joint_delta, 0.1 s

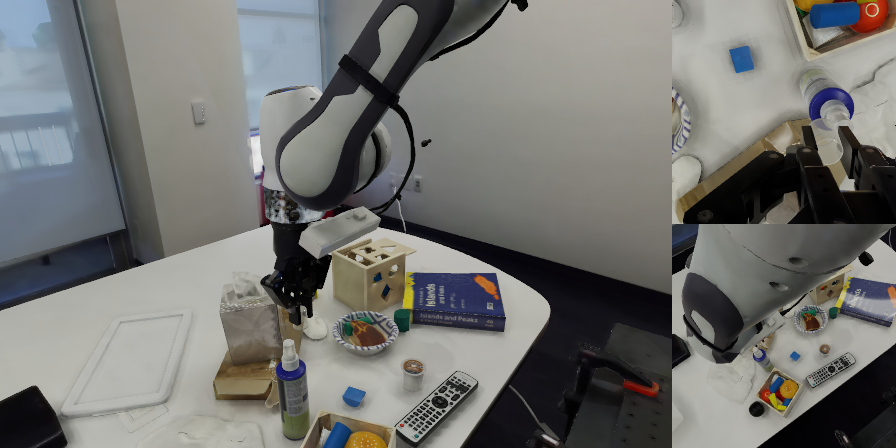R joints 5 27 7 -119 -5 147 13, 579 121 234, 0 1 -100, -1 100 1, 23. Camera 157 512 604, 61 -70 -36, -76 -65 -4

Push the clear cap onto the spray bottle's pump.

R523513493522492489537477
